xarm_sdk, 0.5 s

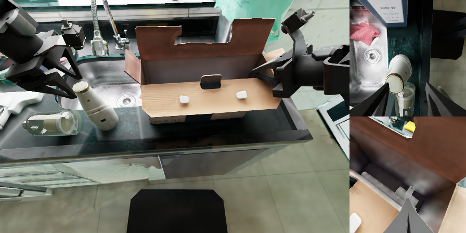R 494 -173 218, 59 48 -65, 65 -76 2, 0. L 445 249 224, 1 -28 -96, -100 -9 1, 53. Base. Camera 217 25 491, 49 0 -87, 1 -100 1
right.set_servo_cartesian([493.7, -173.4, 217.5, 178.6, -49.5, 41.2])
right.set_gripper_position(0)
left.set_servo_cartesian([445.4, 248.9, 224.2, 179.4, -16.2, -84.9])
left.set_gripper_position(453)
base.move(0.0, 0.0, 0.0)

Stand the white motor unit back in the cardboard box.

right.set_servo_cartesian([493.0, -175.3, 212.9, 179.3, -48.5, 40.4])
left.set_servo_cartesian([452.1, 251.9, 228.1, 180.1, -16.3, -84.1])
left.set_gripper_position(457)
base.move(-0.1, 0.0, 0.0)
